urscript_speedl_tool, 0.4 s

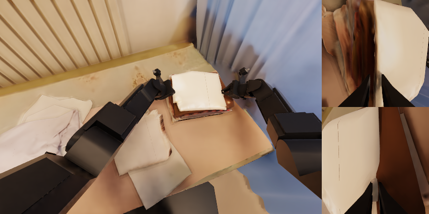R 313 588 436, -50 75 44, 84 55 2, 9. L 51 587 435, 60 71 38, 77 -64 -1, 18. Base. Camera 710, -1 86 51, 100 1 0

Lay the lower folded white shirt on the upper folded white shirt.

speedl(in_tool([0.000, 0.000, 0.000, 0.00, 0.00, 0.00]), a=5) # right
rq_move(255) # right
speedl(in_tool([0.007, -0.013, 0.006, 0.01, 0.00, -0.02]), a=5) # left
rq_move(207) # left
set_base([0.000, 0.000, 0.000])
